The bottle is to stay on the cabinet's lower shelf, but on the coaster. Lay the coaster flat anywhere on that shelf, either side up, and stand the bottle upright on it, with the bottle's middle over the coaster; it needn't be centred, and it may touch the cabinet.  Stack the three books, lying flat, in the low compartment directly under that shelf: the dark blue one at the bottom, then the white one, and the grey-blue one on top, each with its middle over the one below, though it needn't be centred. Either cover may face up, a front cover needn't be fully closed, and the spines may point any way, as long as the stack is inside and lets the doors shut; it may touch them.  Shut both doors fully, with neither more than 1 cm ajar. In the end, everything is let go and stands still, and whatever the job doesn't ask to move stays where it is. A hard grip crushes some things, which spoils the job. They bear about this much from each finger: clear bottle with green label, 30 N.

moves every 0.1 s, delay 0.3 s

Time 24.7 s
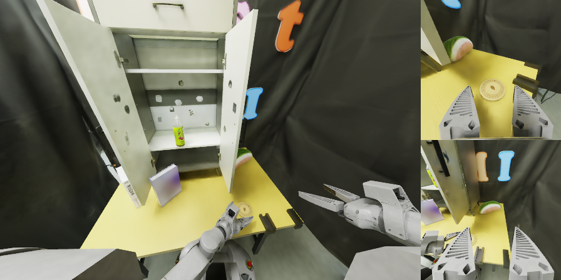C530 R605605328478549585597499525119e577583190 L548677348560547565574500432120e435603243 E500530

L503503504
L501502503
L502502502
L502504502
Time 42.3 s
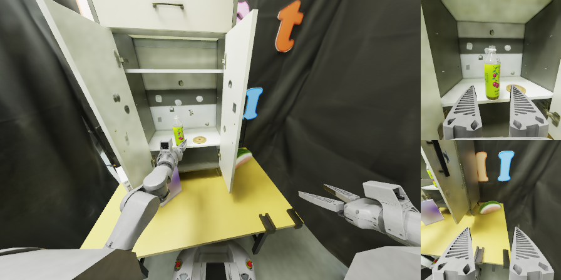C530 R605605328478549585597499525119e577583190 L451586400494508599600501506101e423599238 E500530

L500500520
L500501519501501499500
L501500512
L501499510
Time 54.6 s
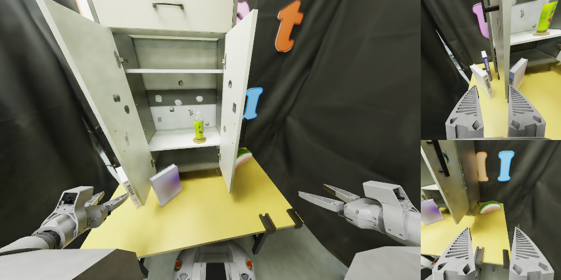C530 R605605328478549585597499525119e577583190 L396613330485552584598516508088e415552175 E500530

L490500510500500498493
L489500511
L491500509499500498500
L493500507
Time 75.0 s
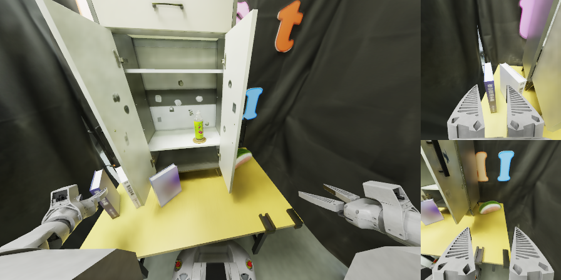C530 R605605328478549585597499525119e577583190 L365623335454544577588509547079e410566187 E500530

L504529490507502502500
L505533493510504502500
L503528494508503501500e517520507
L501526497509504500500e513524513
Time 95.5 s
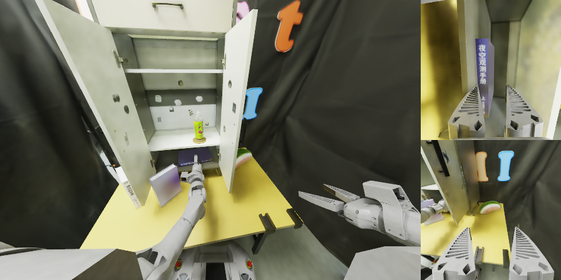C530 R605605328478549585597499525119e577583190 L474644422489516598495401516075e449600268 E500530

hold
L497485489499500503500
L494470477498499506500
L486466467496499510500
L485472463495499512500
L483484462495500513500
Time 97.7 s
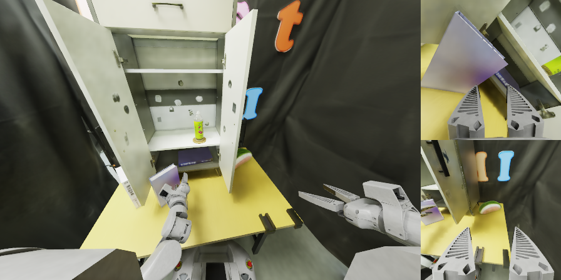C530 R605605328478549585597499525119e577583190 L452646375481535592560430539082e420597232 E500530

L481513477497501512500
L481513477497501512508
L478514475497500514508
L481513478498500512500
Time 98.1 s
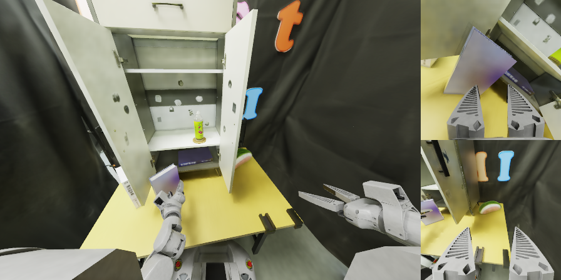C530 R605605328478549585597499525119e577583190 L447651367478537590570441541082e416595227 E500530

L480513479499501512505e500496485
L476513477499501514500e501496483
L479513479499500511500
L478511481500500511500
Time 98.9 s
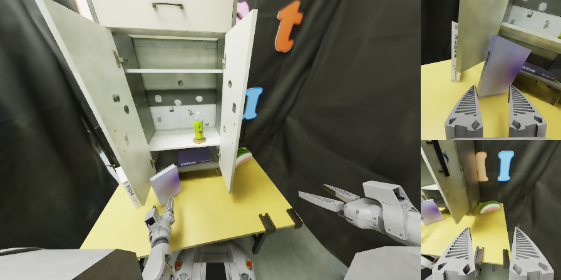C530 R605605328478549585597499525119e577583190 L429662349467530589587474541093e415592219 E500530

L474507486503501511500e504501496
L474507487503501510500
L470503492504503510500
L472500496504502509500
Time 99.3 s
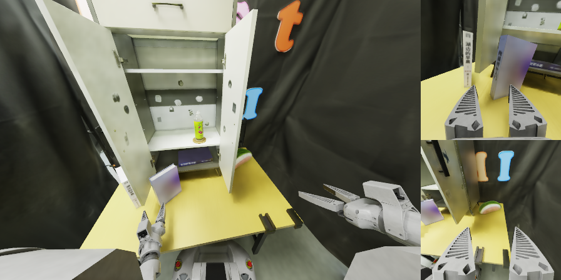C530 R605605328478549585597499525119e577583190 L419665344464523590591486540093e415591218 E500530

L471496504504502507500
L471493510504503505500
L471492510504502504500
L483493507503501503500
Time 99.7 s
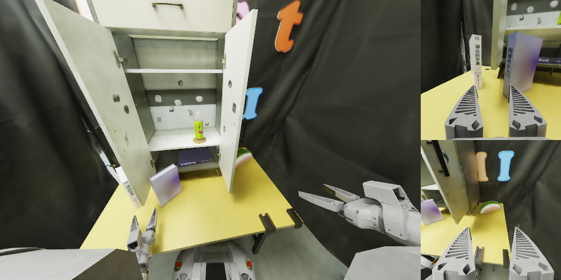C530 R605605328478549585597499525119e577583190 L408668340464515592593496537093e415592221 E500530

L488493509
L488492511
L488492511502501500500
L491493509
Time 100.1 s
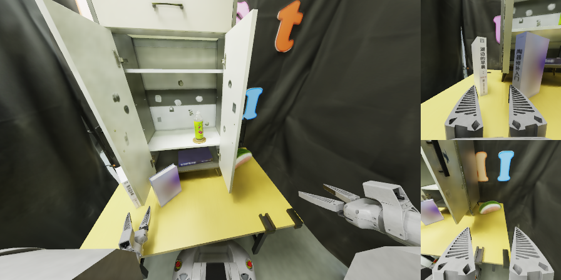C530 R605605328478549585597499525119e577583190 L400667343465511593594499535093e413592225 E500530

L491493507
L493494507
L495494507502500500500e502502502
L495495506e503502502
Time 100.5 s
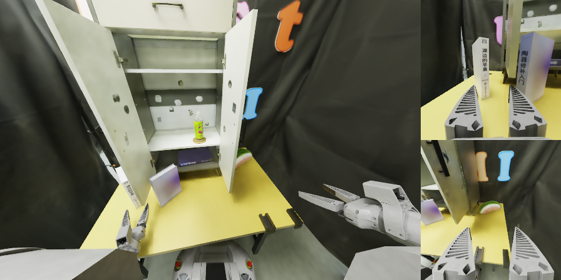C530 R605605328478549585597499525119e577583190 L396666346466510594594499534093e411592226 E500530

L496497504
L495496505
L496496505
L497496503
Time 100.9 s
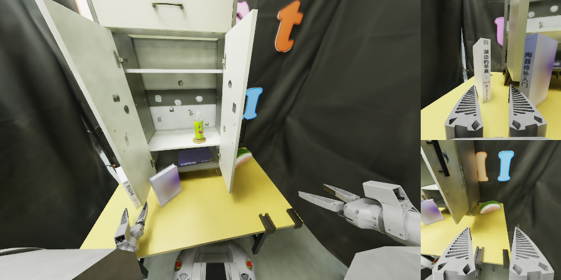C530 R605605328478549585597499525119e577583190 L394664347466509594594498534093e411592227 E500530

L499497502
L499497502
L499498501
L499498501
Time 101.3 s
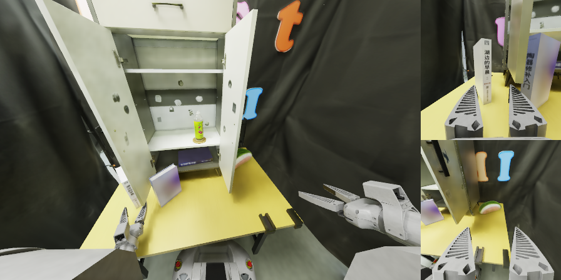C530 R605605328478549585597499525119e577583190 L393664348466508594594498534093e410592228 E500530

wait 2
L494497510501501500500
L487496520501502500500
L483495524
L484496524500502501500
L485498523
L485498523
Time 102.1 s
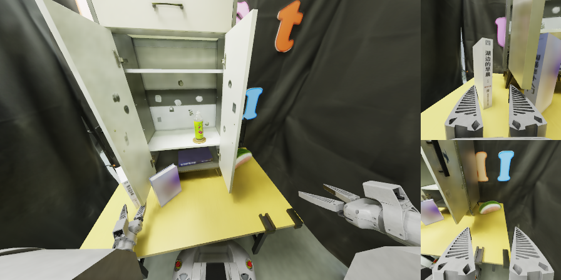C530 R605605328478549585597499525119e577583190 L389663354468507594595498532093e409591231 E500530

L487499522
L488499519
L492500512
L494500510
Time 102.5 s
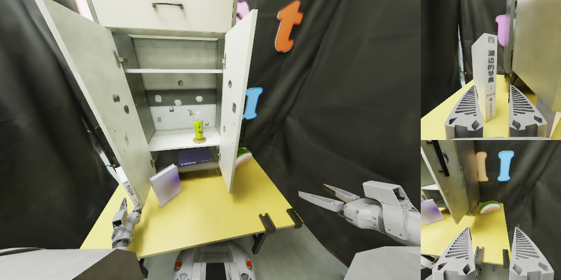C530 R605605328478549585597499525119e577583190 L384662362469508595595498531093e408591236 E500530

L494501510
L494500509
L496500506
L497501505
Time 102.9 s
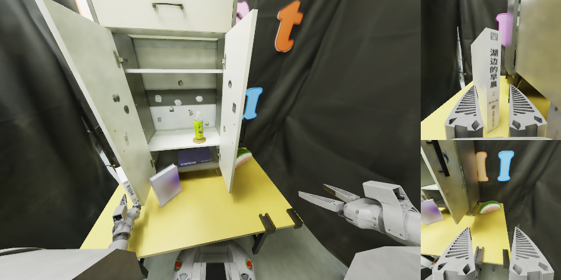C530 R605605328478549585597499525119e577583190 L381662367469507595595498531093e408592241 E500530

L497501505
L497501505
L497501505
L496501505
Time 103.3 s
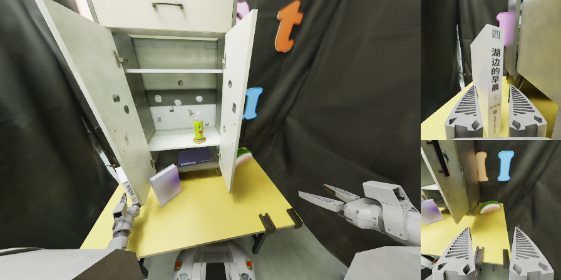C530 R605605328478549585597499525119e577583190 L380662370469507595595498531093e408592243 E500530

L497501504
L498501502500500500460
L499501501500500500460
L500501500500500500460
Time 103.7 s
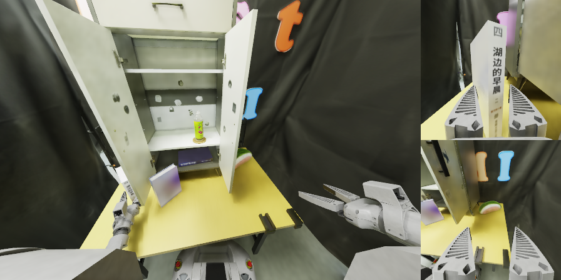C530 R605605328478549585597499525119e577583190 L378662372469507595595498531093e408592245 E500530

L502501500500500500460
L502501500500500500460
L502501500500500500460
L502501500500500500460
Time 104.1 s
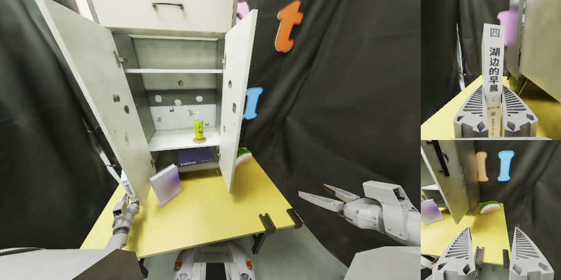C530 R605605328478549585597499525119e577583190 L378662372469507595595498531048e408592245 E500530

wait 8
L503496497499499500490
L505492493499498500490
L503494485
L500496480
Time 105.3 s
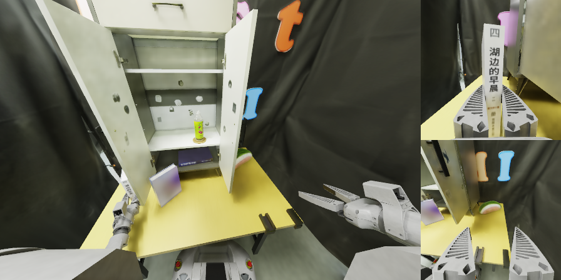C530 R605605328478549585597499525119e577583190 L378662372468508594595498533047e408592244 E500530

L498496473500498501490
L498496469
L502496465500497500490
L505495463500496500490
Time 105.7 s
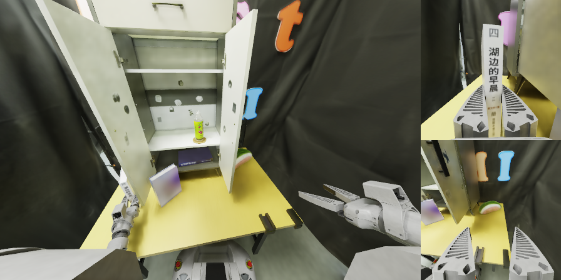C530 R605605328478549585597499525119e577583190 L379661366467509594594498534047e406590238 E500530

L506495469500497499490
L509495470500497499490
L513495468500496500490
L514496472500496500490
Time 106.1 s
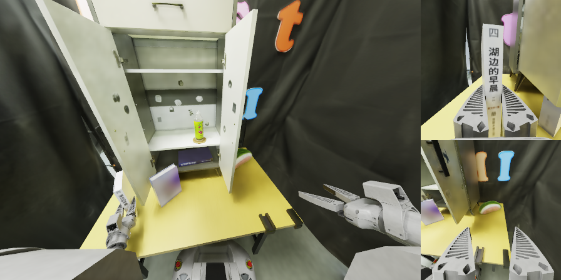C530 R605605328478549585597499525119e577583190 L380661353462510592593499538047e405588229 E500530

L516496473501496499490e512501477
L520496472501496499490e515501476
L519498474500497499490
L520498476500498500490
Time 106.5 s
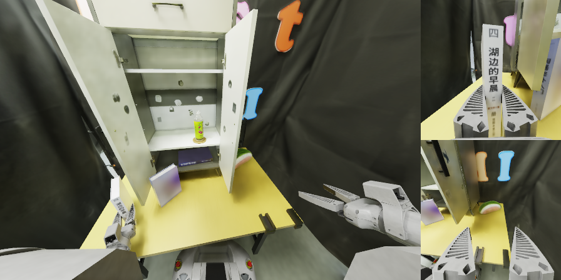C530 R605605328478549585597499525119e577583190 L385660342458511590590499543047e407587221 E500530

L523498474
L522497477501499500490
L522497477
L525496476502500499490
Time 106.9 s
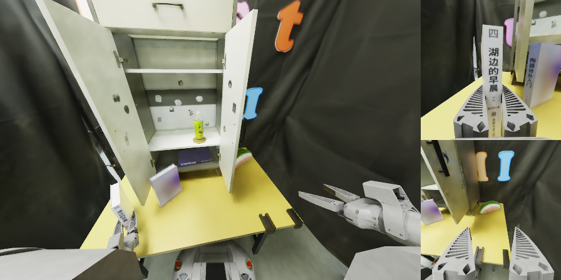C530 R605605328478549585597499525119e577583190 L393660332454511588589499546047e412588213 E500530

L523496478
L523496478502502499490e518500483
L526497477503504499490e518499483
L524498479503504499490
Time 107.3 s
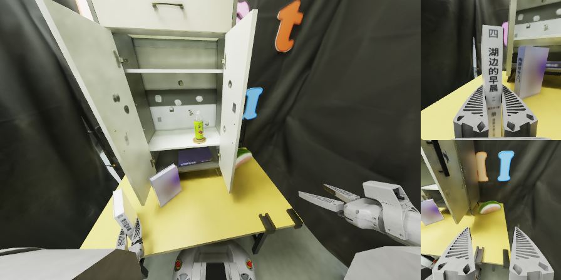C530 R605605328478549585597499525119e577583190 L404660322454511588589498546047e417588207 E500530

L526496482503505497490
L532495483503508496490
L528495485502508496490
L528495489502509495490
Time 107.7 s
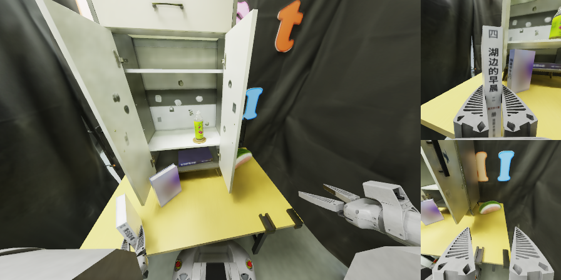C530 R605605328478549585597499525119e577583190 L412660315459509591591496542047e422588203 E500530

L533494492502511493490
L529494495502510494490
L527494501501509492490
L532493506501510489490e489494499
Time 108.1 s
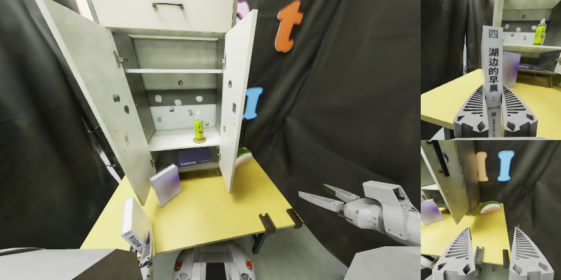C530 R605605328478549585597499525119e577583190 L425659310470510595595488531047e421587201 E500530

L528493506501509492490e492495498
L525493509500508491490
L529492514500508487490
L524492513501507490490
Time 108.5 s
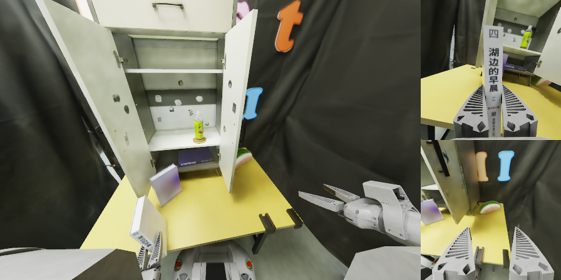C530 R605605328478549585597499525119e577583190 L438658311486512598596476516047e417585203 E500530

L519487517502506490490
L522482522503506487490e491498506
L521482520503506490490e495498503
L520478522504505488490
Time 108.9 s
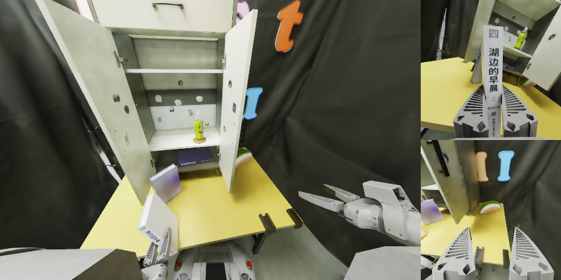C530 R605605328478549585597499525119e577583190 L447657314496515599592462510047e413584205 E500530

L522474527505505485490
L526465534507506483490
L523464535507506483490
L522464535508505483490
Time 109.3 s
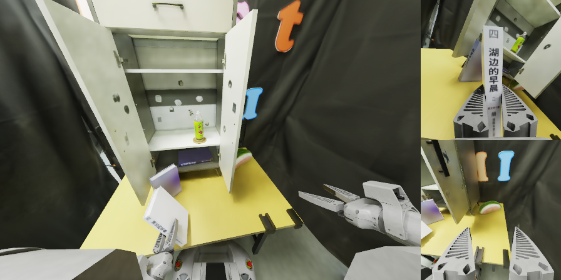C530 R605605328478549585597499525119e577583190 L455652322505512599584446502047e410584208 E500530

L521464535509504483490e503509514
L521465537509504482490e508511514
L520466538508503482490
L517469536507501484490
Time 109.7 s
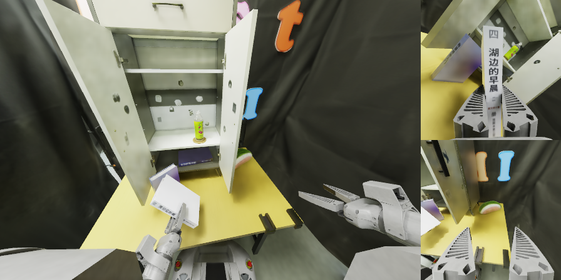C530 R605605328478549585597499525119e577583190 L465639336515501599566425491047e409587216 E500530

L515472531507500486490
L513478525506500488490
L508486515504500493490
L506488512503500495490
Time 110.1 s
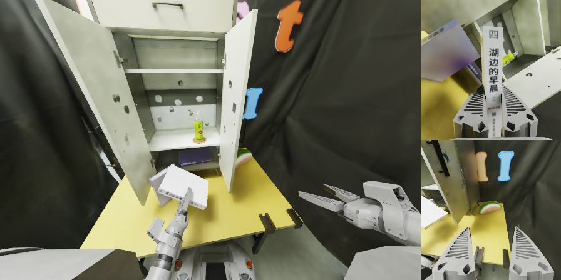C530 R605605328478549585597499525119e577583190 L471631348516491598549414484047e412591221 E500530

L507489512502500494490
L507488513503499494490
L506489511503499495490
L505491509502500497490
